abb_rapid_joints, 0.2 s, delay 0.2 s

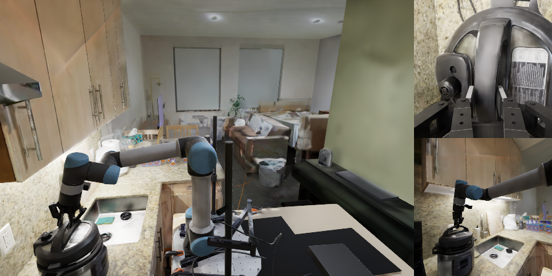R joints -175 -90 97 -114 -91 95, 546 172 466, 30 0 -95, -95 0 -30, 25. Camera 91 998 1042, -14 -95 -28, -99 15 0
MoveAbsJ [-175.5,-89.9,96.8,-114.4,-91.5,94.6], vmax, fine, tool0;
g_MoveTo 25.3;

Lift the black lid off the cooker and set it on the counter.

MoveAbsJ [-183.2,-94.9,97.4,-110.6,-90.3,90.9], vmax, fine, tool0;
g_MoveTo 0.4;
